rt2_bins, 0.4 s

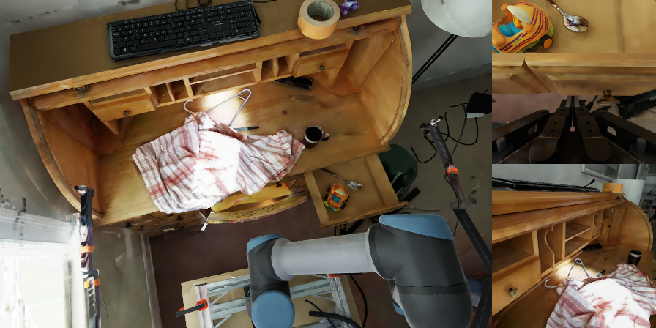R 153 -533 95, 47 0 -88, -1 -100 0, 1. Camera 153 36 1260, 32 -9 -94, -26 -96 0

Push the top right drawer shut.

0 145 128 127 128 128 128 255
